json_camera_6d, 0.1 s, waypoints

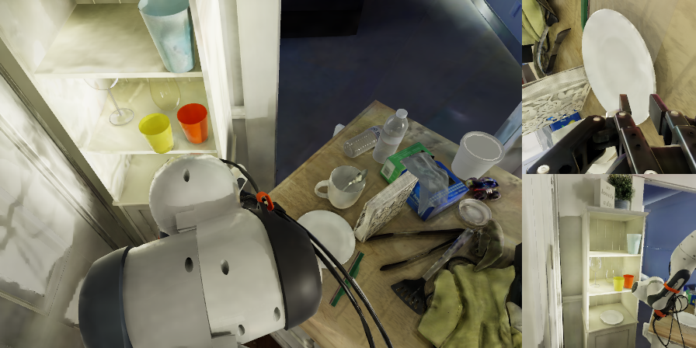R 66 131 880, 83 40 38, -51 31 80, 26. Camera 922, 0 -59 -81
{"arm": {"position": [0.066, 0.131, 0.880], "rotation": [-0.204, 0.859, -0.469, -0.514, 0.314, 0.798], "gripper": 0.026}}

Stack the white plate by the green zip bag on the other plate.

{"arm": {"position": [0.059, 0.135, 0.887], "rotation": [-0.164, 0.818, -0.551, -0.498, 0.413, 0.762], "gripper": 0.025}}
